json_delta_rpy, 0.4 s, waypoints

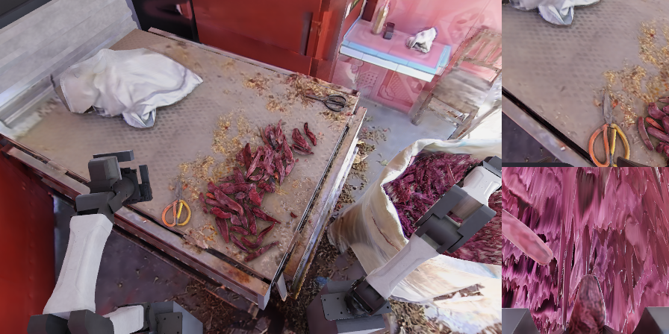R 238 -676 61, 11 -28 -95, -91 -42 2, 33. L 337 306 215, 72 -1 -69, 0 -100 2, 73. Camera -127 -5 971, 57 -4 -82, -10 -99 -3

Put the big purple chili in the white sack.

{"right": {"position": {"x": -4.4, "y": 14.0, "z": -29.0}, "rotation": {"roll": 5.5, "pitch": 1.7, "yaw": 2.0}, "grip": 0.43}, "left": {"position": {"x": -0.1, "y": 0.0, "z": -0.2}}}
